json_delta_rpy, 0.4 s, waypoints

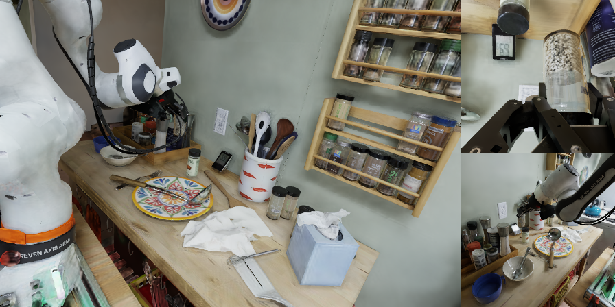R 504 287 228, 71 14 -69, -21 98 -1, 46. Camera -80 -530 508, 69 62 -37, 71 -68 17

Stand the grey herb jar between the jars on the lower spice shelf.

{"arm": {"position": {"x": -2.4, "y": -147.8, "z": 86.1}, "rotation": {"roll": 0.5, "pitch": 0.3, "yaw": -3.0}, "grip": 0.07}}
